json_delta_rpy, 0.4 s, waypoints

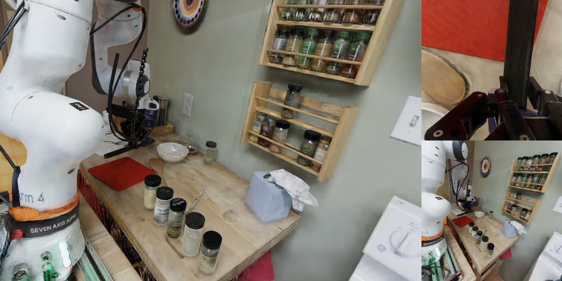R 377 330 65, -1 -1 -100, -39 92 0, 29. Camera -99 -521 510, 70 62 -36, 70 -69 17

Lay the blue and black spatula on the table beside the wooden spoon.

{"arm": {"position": {"x": 17.6, "y": -115.7, "z": 64.9}, "rotation": {"roll": 0.4, "pitch": -0.4, "yaw": -6.2}, "grip": 0.00}}
